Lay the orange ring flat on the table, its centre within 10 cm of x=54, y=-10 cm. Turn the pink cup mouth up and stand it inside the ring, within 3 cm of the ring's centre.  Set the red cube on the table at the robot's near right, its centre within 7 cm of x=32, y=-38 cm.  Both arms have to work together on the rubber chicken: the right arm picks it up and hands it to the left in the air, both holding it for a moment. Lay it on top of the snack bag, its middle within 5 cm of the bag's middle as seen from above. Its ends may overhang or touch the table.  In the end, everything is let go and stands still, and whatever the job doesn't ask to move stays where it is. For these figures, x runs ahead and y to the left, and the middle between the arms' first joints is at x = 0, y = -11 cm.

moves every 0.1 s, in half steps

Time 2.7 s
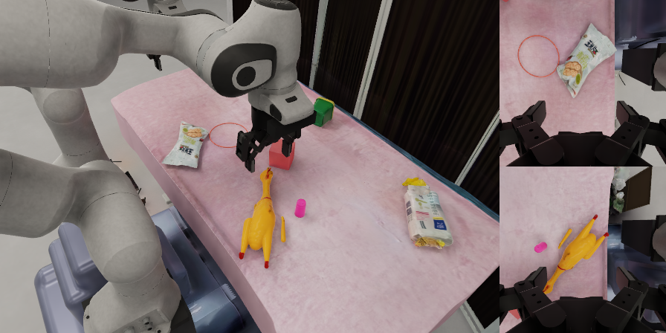C545 R509638386500600498415499447085e409553324 L441638493498600501415499448085e342553429

R500524510503508499500
R499546519504514501500
R498574530509524501500
R495596538509528504500
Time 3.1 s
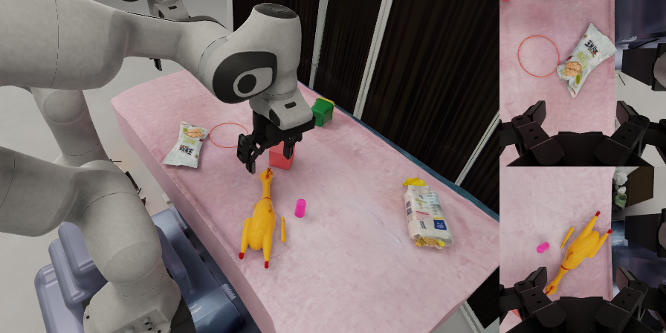C545 R510642388500600501412500453085e411552325 L441638493498600501415499448085e342553429

R493606541511532505500
R494580530508524503500
R494578530508524503500
R493580534509526501500
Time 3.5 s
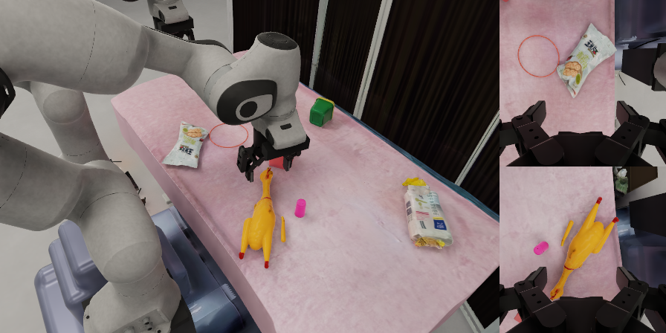C545 R510654393499600505407501464085e416550329 L441638493498600501415499448085e342553429

R493590539511530502500
R491572530508522503500
R491576530508524503500
R493580534511526502500
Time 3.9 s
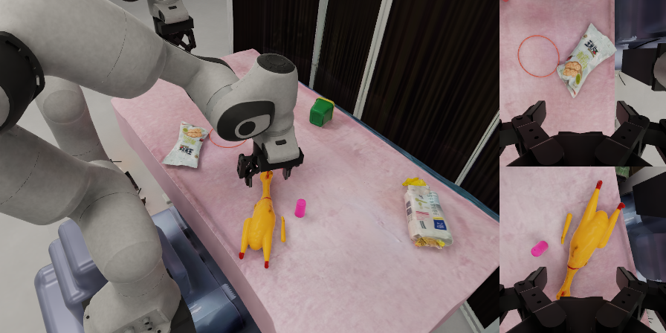C545 R510665397499600510403501475085e423548333 L441638493498600501415499448085e342553429

R493592541511530502500
R491574530508522503500
R491576530505522503495
R494572530508524503495
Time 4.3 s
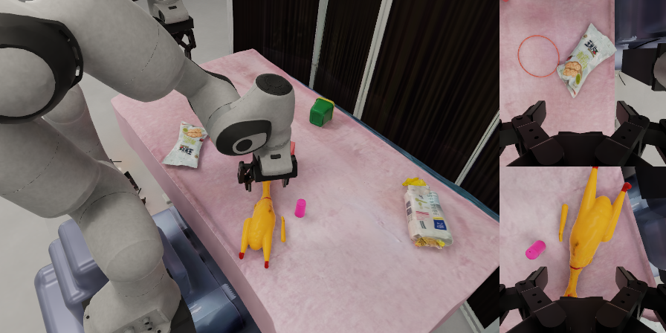C545 R509674401499599513401501485084e430546338 L441638493498600501415499448085e342553429

R494570530509524501500
R492566526506522502500
R491558520503518502500
R493548517503514502500
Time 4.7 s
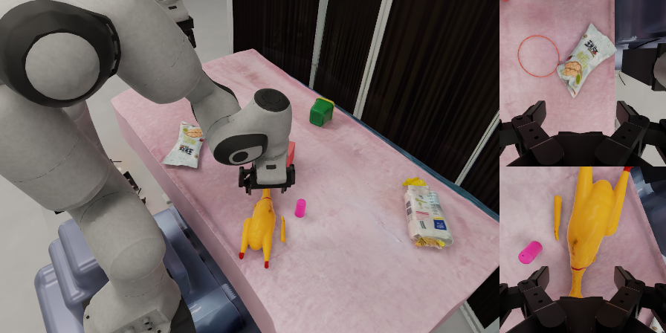C545 R509683405499599517400500495080e439545344 L441638493498600501415499448085e342553429

R494540515504512501500
R495532514503512499500
R496528512503510499500
R498526511503508499500
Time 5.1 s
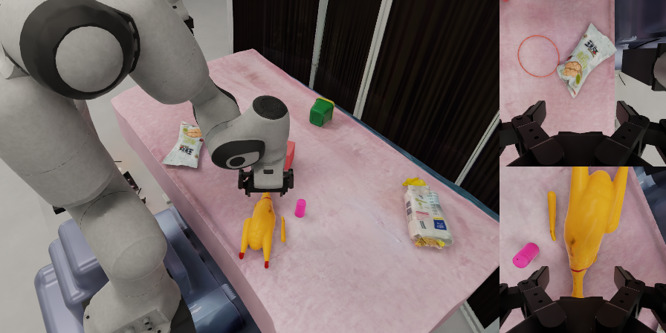C545 R509687407500598519400500500080e443546347 L441638493498600501415499448085e342553429

R498526511503508499500
R498526511503506499500
R497520508
R499516504
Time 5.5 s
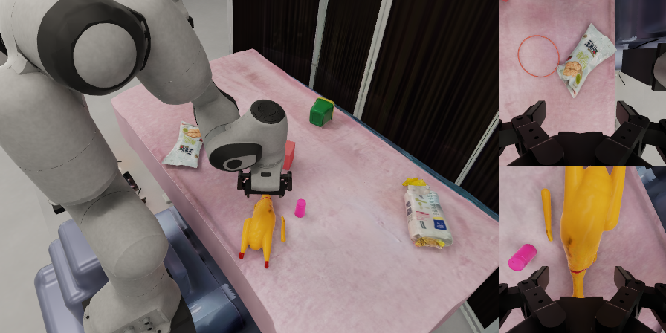C545 R508690408500598519400500504080e445546349 L441638493498600501415499448085e342553429

R501510503
R502506504
R502506504
R502506504
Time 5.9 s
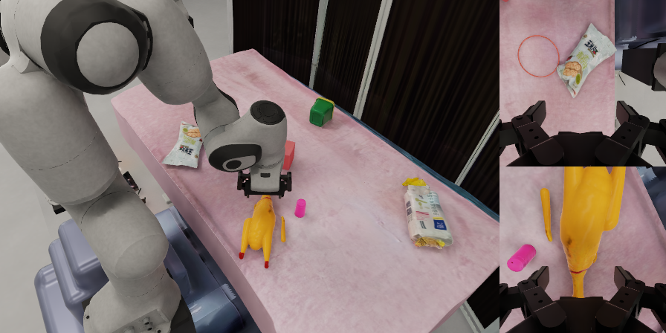C545 R508690408501598520400500504080e446546350 L441638493498600501415499448085e342553429

R502506501
R502504501
hold
hold
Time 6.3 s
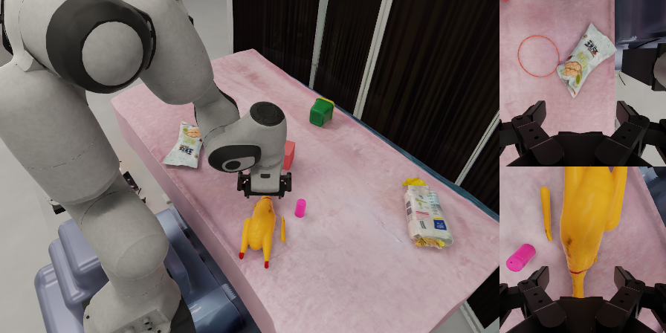C545 R508691408501598520400500503080e446546351 L441638493498600501415499448085e342553429

hold
hold
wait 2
R497518501
R495536504500502500500
